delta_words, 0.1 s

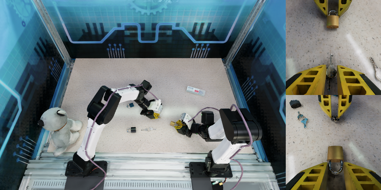R 190 926 403, -79 48 38, 44 1 90, 20. L 75 917 459, 65 68 -33, -44 -2 -90, 14. Camera 938, -1 83 55, 100 1 0

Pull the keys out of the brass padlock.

R right 0 close 20 L left 7 up 8 away 2 tipleft 1 close 4
